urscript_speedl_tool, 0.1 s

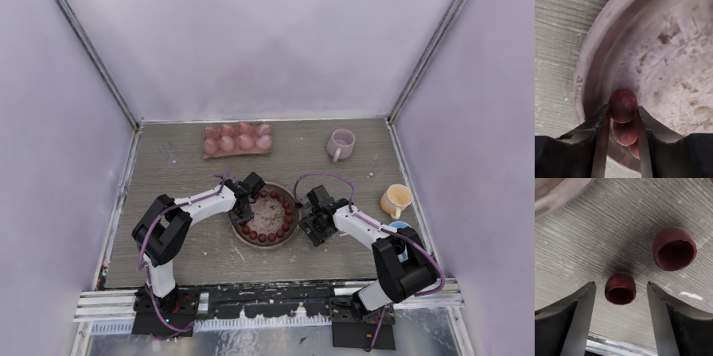R 190 975 326, -11 98 15, 80 0 60, 55. L -90 974 391, -8 96 25, 94 -1 35, 28. Camera 1002, 0 86 50, 100 0 0

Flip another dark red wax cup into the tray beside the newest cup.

speedl(in_tool([0.000, 0.000, 0.000, 0.00, 0.00, 0.00]), a=5) # right
rq_move(189) # right
speedl(in_tool([0.000, 0.000, 0.000, 0.00, 0.00, 0.00]), a=5) # left
rq_move(141) # left
